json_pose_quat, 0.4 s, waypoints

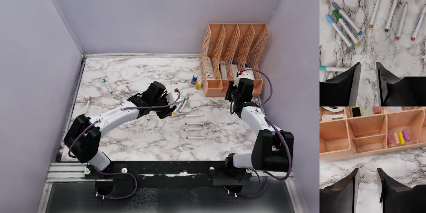R 381 -349 125, 83 -16 -54, -17 -99 3, 29. L 268 -10 133, 25 -71 -66, -95 -31 -2, 25. Camera -160 44 959, 48 -1 -88, -1 -100 0
{"right": {"position": [0.381, -0.349, 0.125], "rotation": [0.054, 0.875, -0.067, 0.476], "gripper": 0.029}, "left": {"position": [0.268, -0.010, 0.133], "rotation": [0.235, 0.737, -0.536, 0.337], "gripper": 0.025}}

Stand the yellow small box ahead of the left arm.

{"right": {"position": [0.397, -0.220, 0.120], "rotation": [0.130, 0.796, -0.201, 0.556], "gripper": 0.038}, "left": {"position": [0.239, 0.132, 0.135], "rotation": [0.116, 0.886, -0.317, 0.318], "gripper": 0.026}}
